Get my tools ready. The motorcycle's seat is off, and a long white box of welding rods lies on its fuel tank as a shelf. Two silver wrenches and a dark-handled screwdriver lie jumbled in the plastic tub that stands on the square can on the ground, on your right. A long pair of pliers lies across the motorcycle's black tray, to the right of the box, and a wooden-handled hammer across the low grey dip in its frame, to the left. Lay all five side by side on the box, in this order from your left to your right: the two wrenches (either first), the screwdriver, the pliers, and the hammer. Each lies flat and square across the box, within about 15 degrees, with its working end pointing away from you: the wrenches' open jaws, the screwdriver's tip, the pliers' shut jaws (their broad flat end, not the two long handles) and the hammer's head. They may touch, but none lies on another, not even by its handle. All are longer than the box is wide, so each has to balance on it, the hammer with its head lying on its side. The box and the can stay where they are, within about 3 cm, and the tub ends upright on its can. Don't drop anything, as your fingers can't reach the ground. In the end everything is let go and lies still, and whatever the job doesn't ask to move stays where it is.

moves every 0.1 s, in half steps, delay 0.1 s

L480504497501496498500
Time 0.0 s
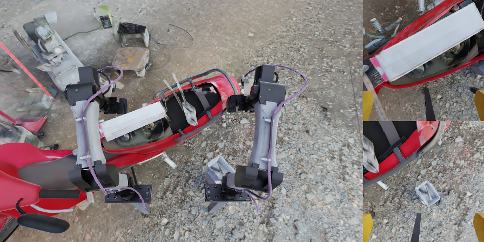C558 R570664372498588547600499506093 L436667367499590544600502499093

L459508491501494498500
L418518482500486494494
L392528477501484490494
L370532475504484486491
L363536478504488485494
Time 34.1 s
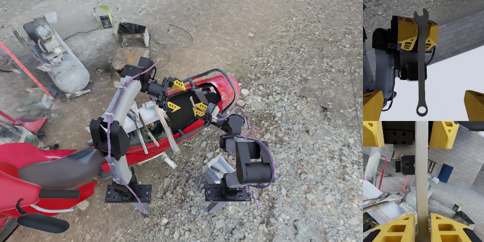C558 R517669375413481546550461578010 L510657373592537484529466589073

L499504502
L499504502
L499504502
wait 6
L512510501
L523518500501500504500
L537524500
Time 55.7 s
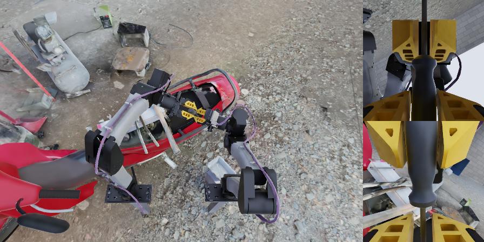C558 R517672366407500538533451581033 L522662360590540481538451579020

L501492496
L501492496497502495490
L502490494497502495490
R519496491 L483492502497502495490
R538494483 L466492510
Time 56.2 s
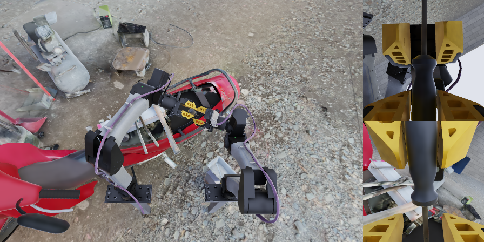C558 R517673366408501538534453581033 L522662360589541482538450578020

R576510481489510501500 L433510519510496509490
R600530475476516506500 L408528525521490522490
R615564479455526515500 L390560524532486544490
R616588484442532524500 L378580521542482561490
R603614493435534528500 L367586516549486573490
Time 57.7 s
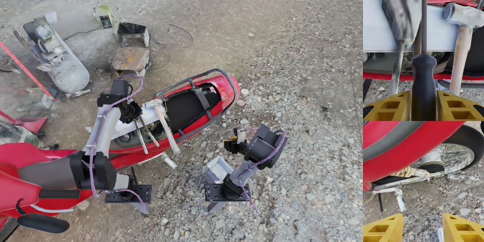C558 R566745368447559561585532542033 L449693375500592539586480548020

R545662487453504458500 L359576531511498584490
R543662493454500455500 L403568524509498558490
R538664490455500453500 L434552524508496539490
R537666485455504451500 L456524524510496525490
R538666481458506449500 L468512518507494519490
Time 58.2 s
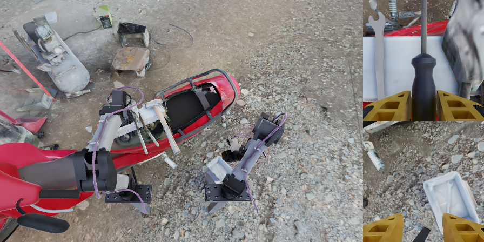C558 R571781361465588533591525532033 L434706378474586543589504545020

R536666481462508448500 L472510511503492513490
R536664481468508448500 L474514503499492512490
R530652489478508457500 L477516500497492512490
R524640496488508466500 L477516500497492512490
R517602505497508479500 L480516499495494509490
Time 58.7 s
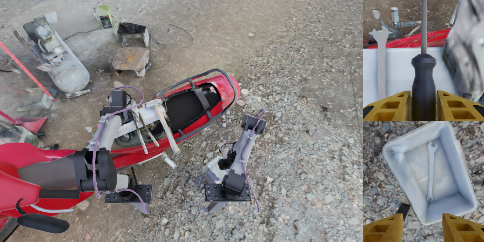C558 R575816356490599510596506529033 L433705380471584546589506546020

R511572507502508486500 L486516498497494505490
R506536508502506492500 L492510498
R500518500 L498504499
R495510495 L500500500
R492508490
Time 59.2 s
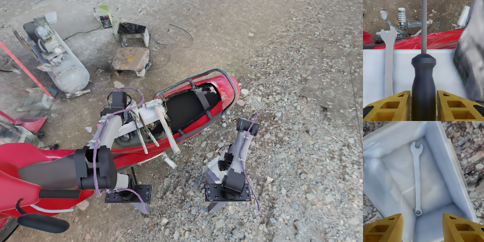C558 R578824359497599512597500526033 L431707379467584544588510547020

R490508489
R490508489
R492508490
R494506492
R497502497
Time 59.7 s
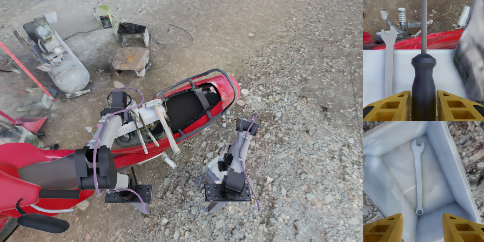C558 R577825358497599511597500525033 L430707379467584544588510547020

hold
hold
hold
hold
R495516503501500502494 L502512501
R492534506501498502494 L502526501
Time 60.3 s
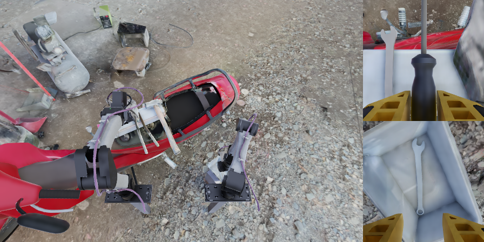C558 R577825358497599511597500525031 L430707379467584544587510548020

R487560509503498503492 L502536501
R484576514505498503495 L502538501
R485572517505498503500 L501528504
R488560515 L500520506
R491542516 L500512506
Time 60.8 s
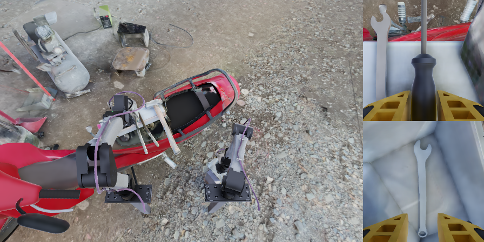C558 R575840359497599513596499527024 L431714379467584542587510548020

R493534512 L500506506
R493520504 L501502504
R494510500
R492502498
R494502498
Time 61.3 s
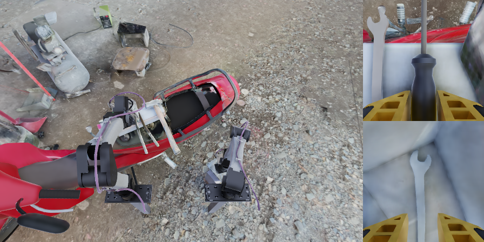C558 R575844361497599514596499527024 L431714379467584543587510548020

R493502496
R493502496
R493502496
R495502497
R495500497
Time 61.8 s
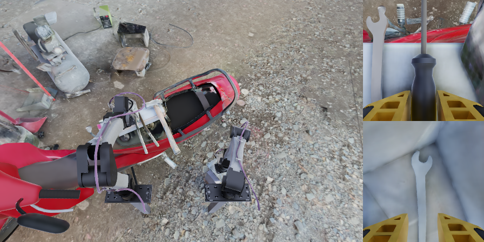C558 R575844361496599515596500527024 L431715379467584544587510548020

R497500495
R497500495
hold
hold
hold
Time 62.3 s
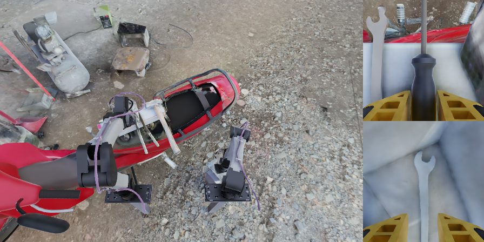C558 R574844361495599514596501527024 L431715379467584544587510548020

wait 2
R502508501
R501516502
R502526501502500499500
R501528498
R501526498
R501522502
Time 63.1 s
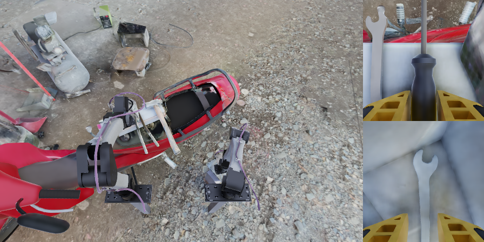C558 R574848360495599514596501527024 L431715379467584544587509548020

R504512507
R502506507
R502506507
R502506507
R502504507502500499477
R502504507502500499477
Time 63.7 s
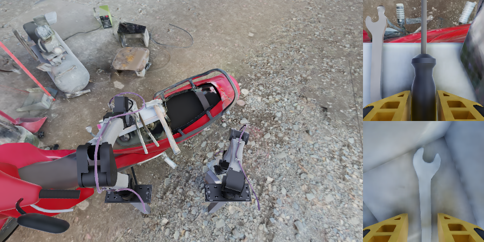C558 R574849361496599514596500527010 L431715379467584544587509548020

R501504502502500501491
R501504502502500501492
R501504502502500501492
R501504504
R501504502
R501504502
R501502504
R508468531509500498492
R517434559514500495492
R519402559516500496492
R521374561516500496492
R522370564518500496492
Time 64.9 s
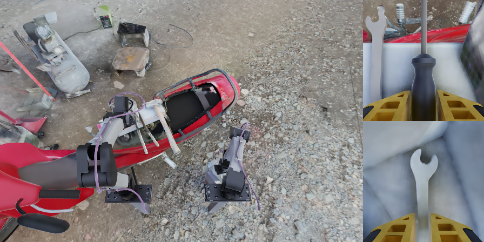C558 R574840360495599513596501527010 L431715379467584544587509548020

R520374557516500494492
R510418523509500496492
R502458492501500498492
R503484490
R502488499
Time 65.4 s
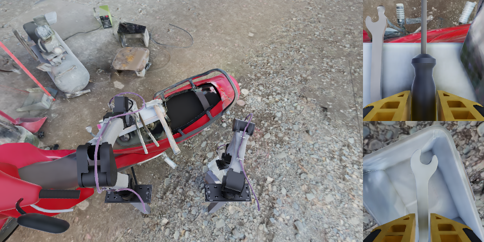C558 R574828361495599514596501527010 L431715379467584544587509548020

R505488505
R507488506
R507488506
R507488506
R506488508
R508490515
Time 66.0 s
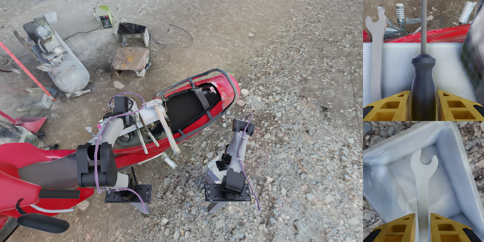C558 R574827359494599512596502527010 L431715379467584544587509548020

R509490519507500498492
R511490522507500498492
R509492519507500498492
R507494514
R505498505
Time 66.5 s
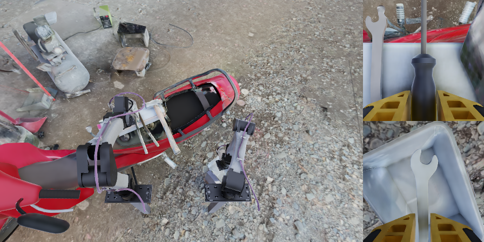C558 R575826362495599515596500526010 L431715379467584544587509548020

hold
hold
hold
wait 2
R496476499498506506492 L500498500500500500515
R496452501497512512492 L500498500500500500515
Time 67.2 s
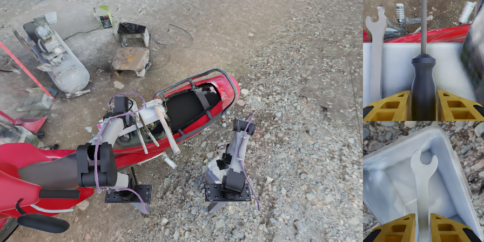C558 R575826362495599516597500526010 L431715379467584544587509548021

R491412504498526524492 L500498500500500500513
R485386508497538534492
R473360501496548545492 L501450504508500500500
R460348493494552552492 L500402508515500500500
R451342491495552557492 L514366504519502493500
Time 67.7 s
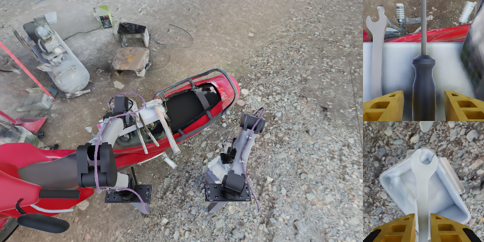C558 R576800367485596523599513508010 L431712379467584544587509548034

R446342494497552559492 L529352500521502485500
R439342494500550560492 L573390482520506458510
R437340496502550563492 L614434470518512432510
R435340495503548565492 L646474465515518415513
R435338497507548568492 L665488470513524404508
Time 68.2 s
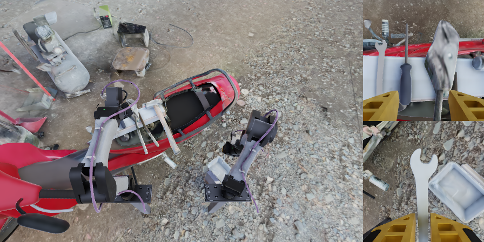C558 R570765370468586540590541484010 L441688379487578561587479545047

R433338494508544570492 L672502468507526398512
R431338494510542571492 L675500474503528395509
R429338493511536573492 L674486478502530393513
R427338493511530575492 L672472478502532393509
R422340491512520578492 L665450472499538394512
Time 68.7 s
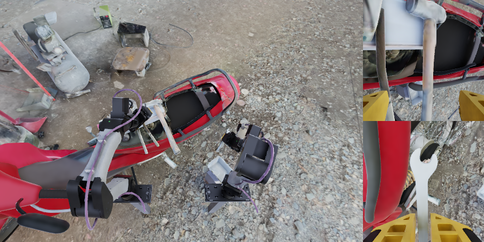C558 R563729372456563564567570476010 L471693372541570559565433535067

R416340490512512578492 L663430465499544396508
R402346486505498580492 L655410455496550400500
R388350484501486583492 L650404443493558403500
R374360483485470585492 L634402434490562414500
R367360485478460583492 L618408430489564425500
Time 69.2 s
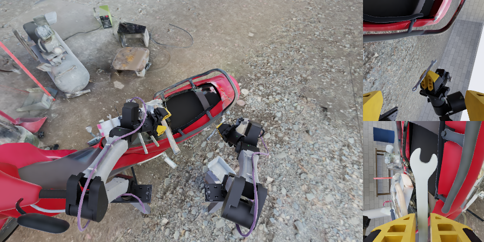C558 R546700370436534569532593483010 L498684364585536539525408529075

R375362489476456572492 L588424441490556444500
R386360492479458563492 L564440447492546459500
R412380495483466549492 L537454462497532472500
R432400498485470540492 L522470473500522484500
R460430504491480527492 L513486481500514492500
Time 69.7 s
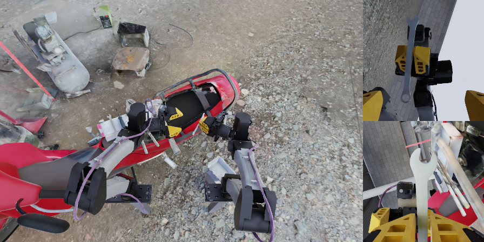C558 R524683366413516547503596472010 L509673357598514517508405530075

R478446506498488516492 L512496485499512496500
R488456507504492509492 L510500486499510498500
R488460507507492506492 L509500488501510498500
R490462508507492504492 L509502490501508498500
R490462508507492504492 L505502495
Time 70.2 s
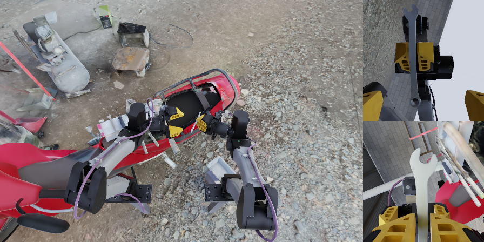C558 R522680366411513544498595468010 L510673356598512513507405530075

R492470506508494502492 L503502497
R494484500506496502492
R496496499
hold
hold
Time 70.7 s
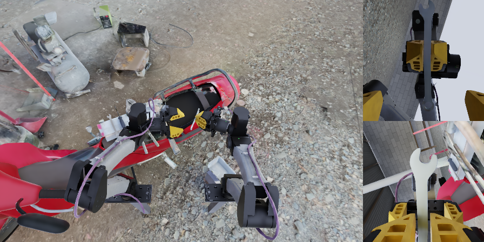C558 R521676367410510542497596472010 L511673355599511512507405530075

hold
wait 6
L516500502
L532498503
L548496507
L555490519502492501500
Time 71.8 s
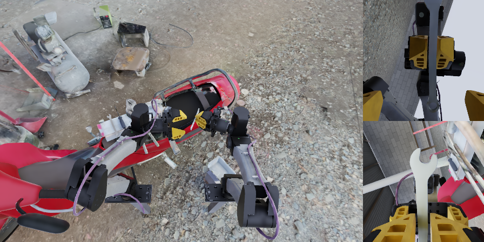C558 R521676367410510542497596471010 L515675352599512506510406531075

L549480528504488499495
L545468533509486496495
L526462534512486495500
L515462531512486495500
L505466528510488494500
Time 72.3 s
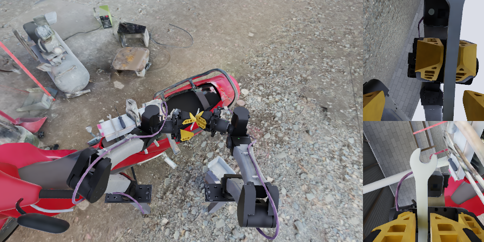C558 R521676367410510542497596471010 L523676353599514507511406533070

L503466526510490494500
L502466523510490494460
L503468521509490496460
L503472519507492496460
L501486511502496499469
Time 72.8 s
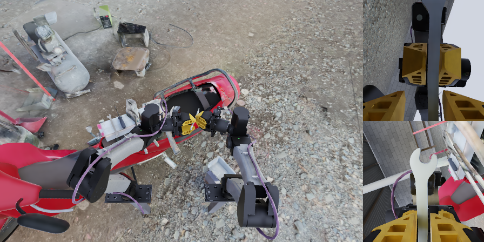C558 R521676367410510542497596471010 L523673355599512511508405530021

L501496504500498500479
L499500502500500500491
L499500502500500500491
L499500502500500500491
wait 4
R502502501500502500530
R500502500500500500530
R500502500500500500521
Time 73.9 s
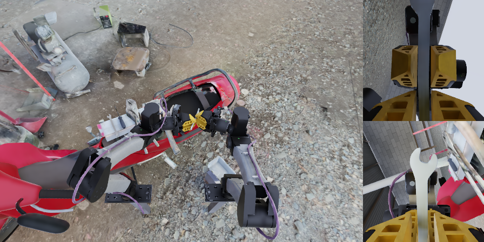C558 R521676367410510542497596471038 L523672356599512512508405529009

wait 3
R521500491 L480502505
R540496484 L461504514
R578494502499518498500 L423518533505484514491
R604488520499534496500 L395530538509474527491
R627482544500550494500 L372542530514464549491
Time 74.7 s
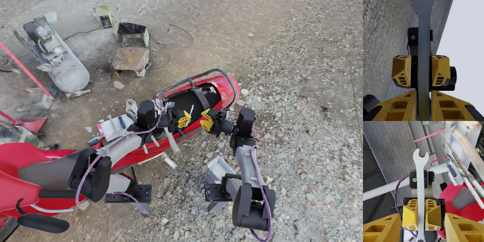C558 R532677370416512553494595470038 L513674364596516523509405530009

R637474560502558492500 L361544525518458563491
R637476562503558490500 L352554518515458576491
R634482565498558491500 L343572514508456587491
R608486552498548491500 L334582501497462595491
R583484539502536492500 L328580491492466599492
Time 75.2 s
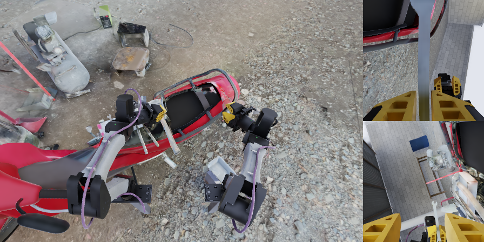C558 R560675381442516580487595472038 L484678374570546555538411526009

R550482524504522493500 L321570479487474602491
R531480517503512495500 L319564472482480605492
R520478511505506497500 L316564467472486604492
R516478509505504497500 L315568463464490604492
R514480508504504499500 L312568458454496602492
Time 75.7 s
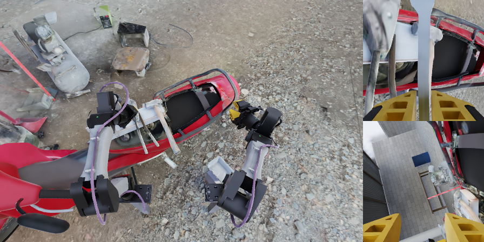C558 R565675383449517584487595473038 L447686375518577562575449542009

R514480508504504499500 L314564454449500598492
R511484505 L340578455451504584491
R507488504 L367592456454506571491
R504494501 L417590463465508546492
L452588471474508528492
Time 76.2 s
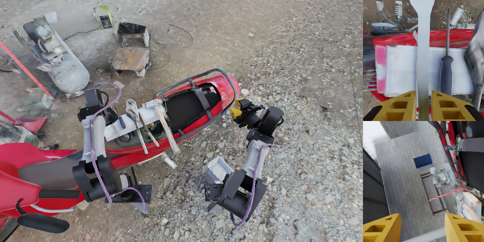C558 R567673384450516585487596475038 L418699371477588541587500550009

L478560482485506517492
L487536486491504510492
L490522489494502507492
L495522486493502504492
L496524484491502502492
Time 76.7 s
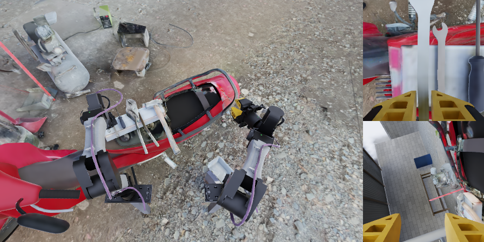C558 R567673384451516586487596475038 L416703370472587540588506548009

L498524483491500502492
L498522483492500500492
L499516487494500500492
L500508494
L501502496
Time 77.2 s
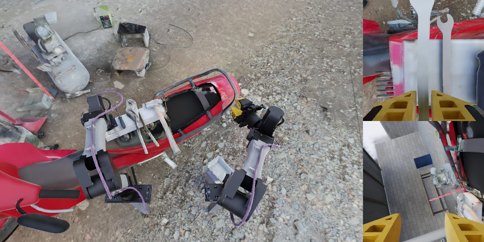C558 R567673384451516586487596475038 L415706368472589537588509547009

hold
hold
L501514498
L501526498
L501534498
L499532504
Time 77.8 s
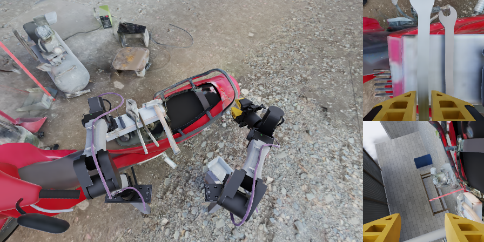C558 R567673384451516586487596475038 L416710367472589535588509547009

L497524510
L497518512
L497510510
L497502510
L497498510
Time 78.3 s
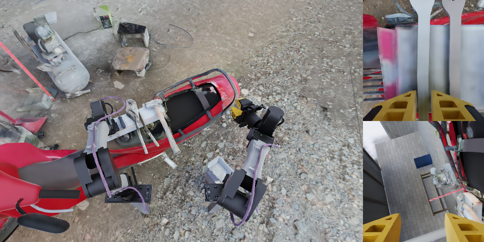C558 R567673384451516586487596475038 L416714367472589535588509547009

L498498508
L498498506
L499498504
hold
hold
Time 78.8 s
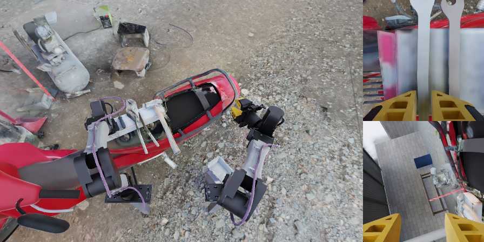C558 R567673384451516586487596475038 L416714368472589536588509547009

hold
L500500500500500500514
L501500498498500499514
L501500498498500499511
hold
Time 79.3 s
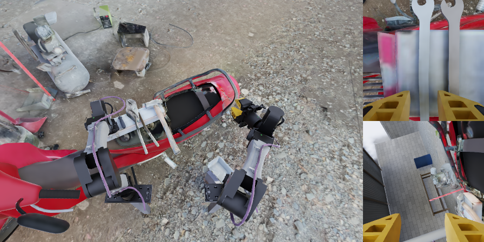C558 R567673384451516586487596475038 L416714368472589536588509547022

L499468502500500500500
L498436506502500501500
L503400505
L508376502
L539366494502500501518
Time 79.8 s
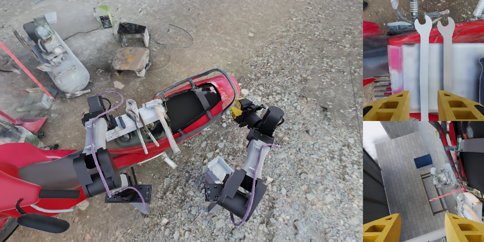C558 R567673384451516586487596475038 L414702371470587539588509547022

L566362487500500500518
L585374484499498498524
L584382479499494498516
L561422473496490499513
L541458472490488497506
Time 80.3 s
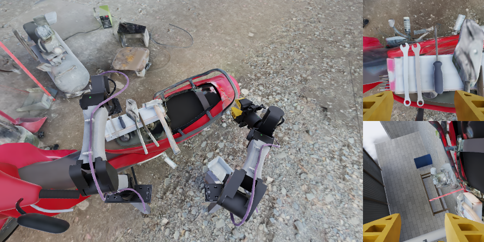C558 R567673384451516586487596475038 L428676375471583547590507543057

L518492472486488498500
L508500477488490499500
L505496483494492498500
L504492486
L505490489
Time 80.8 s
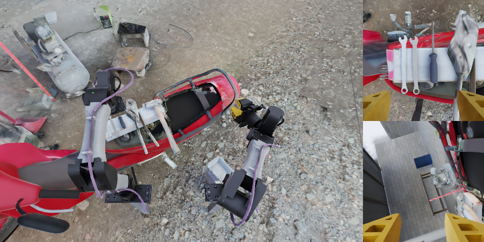C558 R567673384451516586487596475038 L430676372469586541588510546059

L505488491
L504490493
L503492495
L501498496
hold
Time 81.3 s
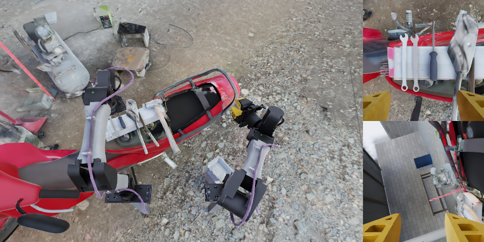C558 R567673384451516586487596475038 L430675371469587540587509548059

hold
hold
hold
hold
hold
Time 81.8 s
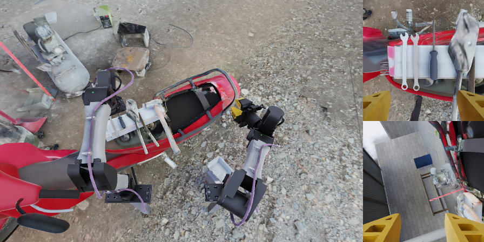C558 R567673384451516586487596475038 L430675371469587539587509548059

hold
hold
hold
hold
hold
